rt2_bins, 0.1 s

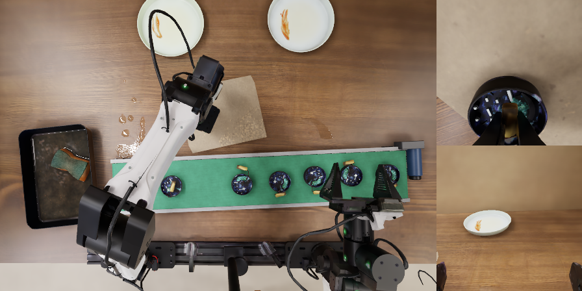R 246 -265 186, 100 -4 -5, -4 -100 -1, 94. L 370 87 33, -2 1 -100, -40 -92 0, 9. Camera 288 32 749, 1 0 -100, 0 -100 0

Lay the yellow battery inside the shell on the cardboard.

0 128 128 128 128 128 128 0 128 126 128 127 128 128 251
